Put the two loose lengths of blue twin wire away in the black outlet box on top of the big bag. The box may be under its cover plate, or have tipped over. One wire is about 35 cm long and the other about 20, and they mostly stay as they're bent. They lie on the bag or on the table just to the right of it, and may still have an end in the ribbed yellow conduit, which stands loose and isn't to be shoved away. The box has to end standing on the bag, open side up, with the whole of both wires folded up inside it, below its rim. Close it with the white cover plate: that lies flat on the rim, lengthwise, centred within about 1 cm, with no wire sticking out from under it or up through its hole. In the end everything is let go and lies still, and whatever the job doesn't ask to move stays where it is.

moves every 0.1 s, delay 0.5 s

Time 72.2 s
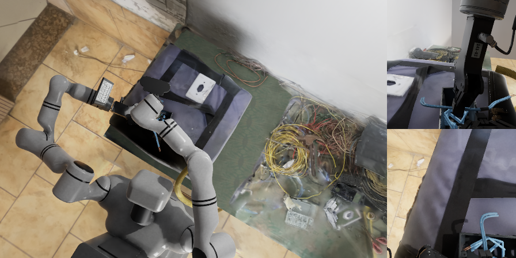C578 R460778322491597521596514478003e503706267 L454778316585545474471499404001e364748290

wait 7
R497502501497523505498
R493503503495546510497
R493503501495551511498
R495503500495550511498
R497502500495549511498
R498502500495550510498
R498501500495550510498
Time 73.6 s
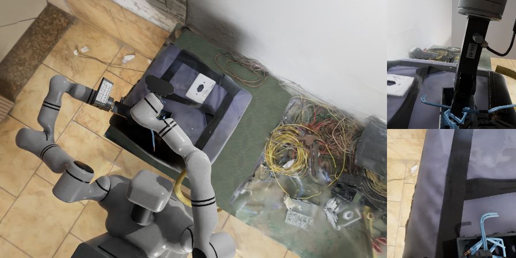C578 R460779324491597521581519444003e501706267 L454778316585545474471499404001e364748290

R497501500496550511498
R498500501496550511498
R499500501496549511498
R499499501496550511498
R498498501496549511498
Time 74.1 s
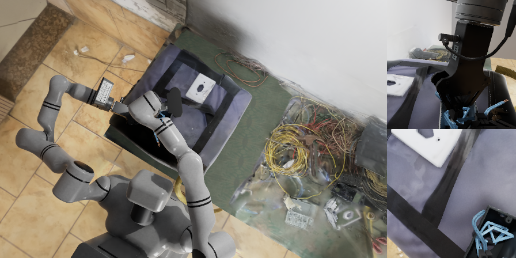C578 R459780324492598520493519402003e497707266 L454778316585545474471499404001e364748290

R497497501496550511498e499503500
R498496501496550511498
R500499500495550511498
R499499500495549511498
R498498500496549511498
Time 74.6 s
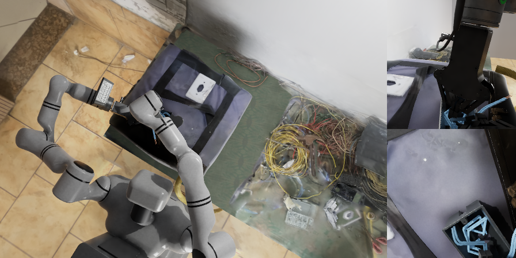C578 R459781324492598520417504445003e497708266 L454778316585545474471499404001e364748290

R497498500496550511498
R498499500496549510498
R499500501496550510498
R499500500496550510498
R500500500497550511498
